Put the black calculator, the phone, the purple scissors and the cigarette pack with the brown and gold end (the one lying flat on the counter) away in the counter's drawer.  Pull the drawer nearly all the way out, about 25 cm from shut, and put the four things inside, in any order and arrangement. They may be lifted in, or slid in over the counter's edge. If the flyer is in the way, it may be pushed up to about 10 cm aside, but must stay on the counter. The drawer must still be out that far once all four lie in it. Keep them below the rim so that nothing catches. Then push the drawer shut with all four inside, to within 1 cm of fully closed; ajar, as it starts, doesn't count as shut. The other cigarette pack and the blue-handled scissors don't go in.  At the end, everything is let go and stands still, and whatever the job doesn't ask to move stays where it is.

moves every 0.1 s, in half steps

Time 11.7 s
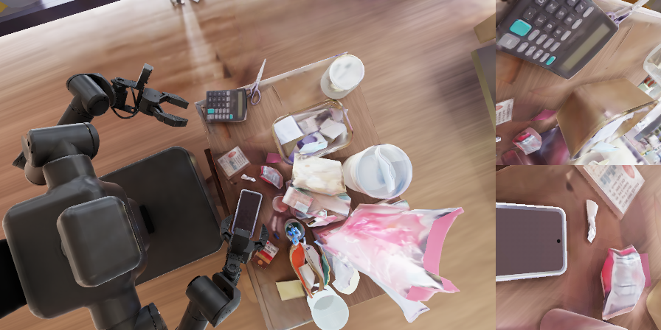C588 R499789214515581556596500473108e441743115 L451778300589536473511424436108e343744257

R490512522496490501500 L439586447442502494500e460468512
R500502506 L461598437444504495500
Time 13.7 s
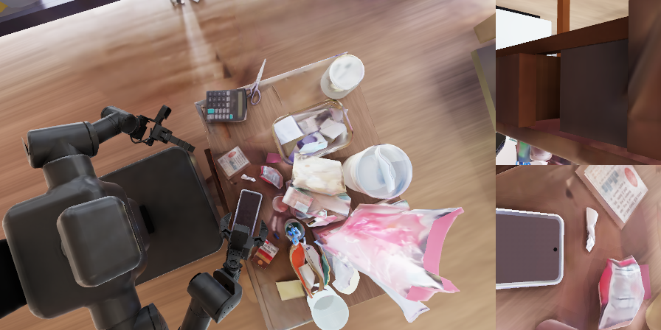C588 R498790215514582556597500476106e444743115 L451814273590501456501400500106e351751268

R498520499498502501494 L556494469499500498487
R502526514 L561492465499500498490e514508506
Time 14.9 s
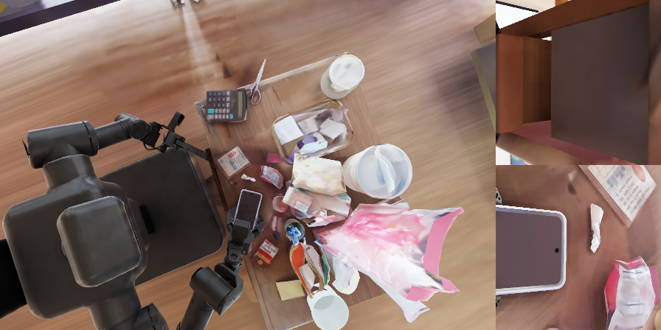C588 R498796218514582556597500476079e443744117 L463812267590499455499400500077e354753271

L499504498
hold
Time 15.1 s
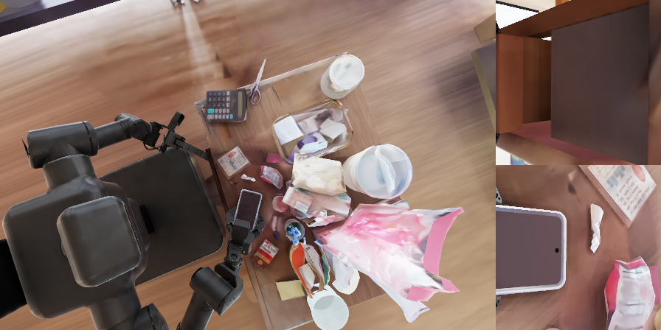C588 R498796218514582556597500476079e443744117 L463812267589499455499400500077e354753271

hold
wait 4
R493482498 L479502492
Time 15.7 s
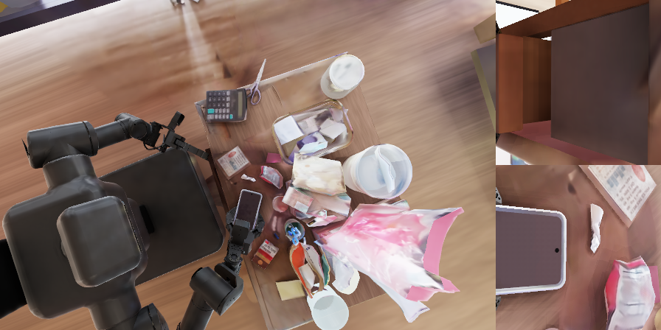C588 R498795218514582556597500476079e443744117 L463812266590499455499400500077e353752271

R486464494 L456502484
R463454488502490499490 L421504473
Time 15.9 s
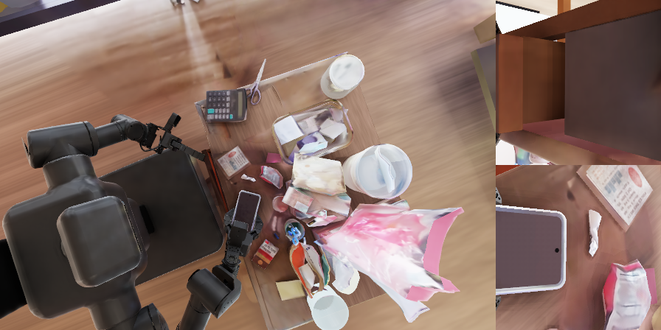C588 R496791217513582556597500477079e443743116 L458812265590499456499400500077e350750270

R444456479502482499490 L402504464
R414474463499470498490 L393504461e436454502
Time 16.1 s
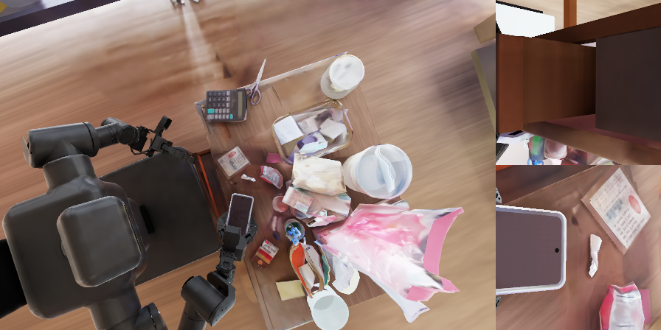C588 R489787214509581557599500485079e441739110 L448812262590499456499400500077e345747268

R392484452499460498490 L391504461e440452507
R384514445496458501490 L390504459
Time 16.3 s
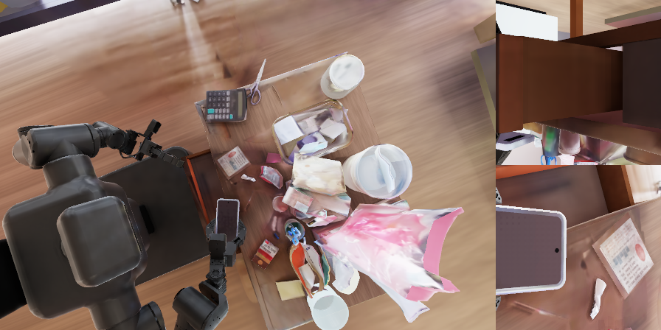C588 R478786210501581558600499500079e438729100 L437812258590499456499400500077e339742269

R390534445496460501490 L393504461
R391554447497462503490 L393504461
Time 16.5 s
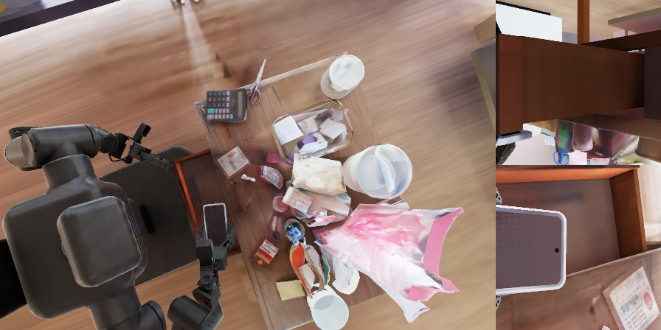C588 R468790206493581558599498514079e436719093 L427812255590499456499400500077e335738267

R393566448497464505490 L393504461
R419554459497474505490 L413504467
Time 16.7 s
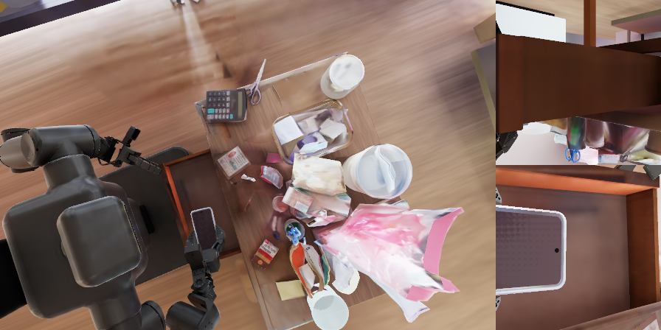C588 R458796201485582556597499526079e436712089 L417812252590499456499400500077e332735266

R445538470497482503490 L434504474e481480508
R476516488500492500490 L466504483501500502524e491488517
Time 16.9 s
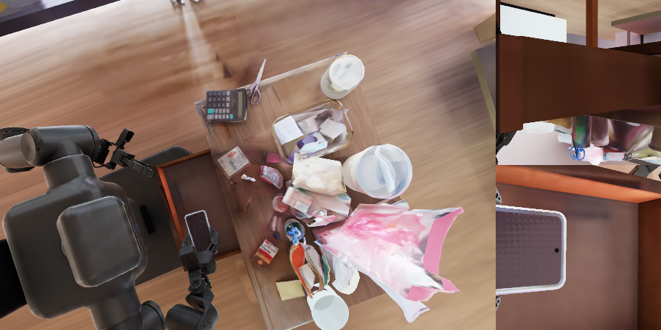C588 R454799198482582554595500531079e437709088 L412812250590499456499400500078e331733266

R491504497 L484504488501502502524
L496502495498500501520
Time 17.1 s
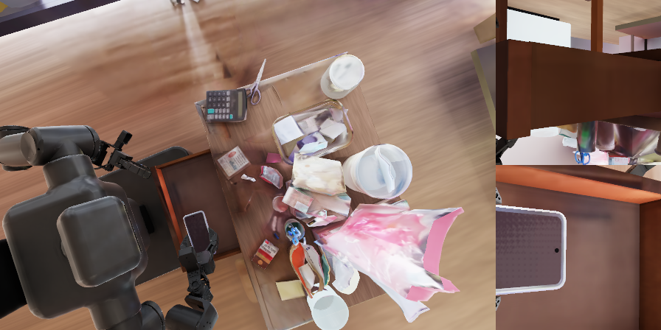C588 R453799198482582554595500531079e437709088 L410813248589501455501400500095e330733267

L502496506499498498509
L504494505
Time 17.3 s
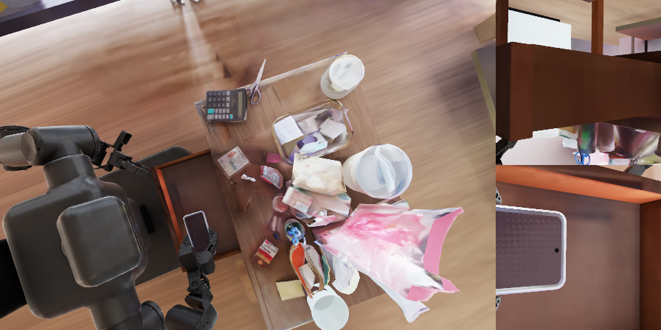C588 R453799198482582554595500531079e437709088 L410814248589501455501400500100e330733267

L506494505
L503494503
